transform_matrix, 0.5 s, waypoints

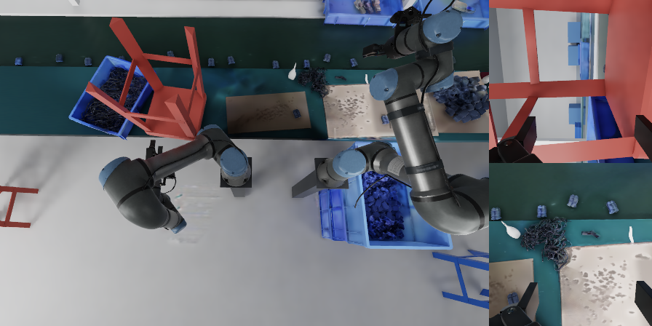R 375 -296 413, 46 1 -89, 1 -100 -1, 87. L 113 623 123, 100 -1 3, 3 -1 -100, 88. Camera -251 199 1157, 25 0 -97, 1 -100 0
right matrix: 0.886 0.007 0.464 0.375 0.000 -1.000 0.014 -0.296 0.464 -0.013 -0.886 0.413; gripper: 0.087
left matrix: -0.013 0.030 0.999 0.113 -1.000 -0.007 -0.012 0.623 0.007 -1.000 0.030 0.123; gripper: 0.088

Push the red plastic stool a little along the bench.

left matrix: -0.012 0.028 1.000 0.102 -1.000 -0.006 -0.012 0.626 0.005 -1.000 0.028 0.131
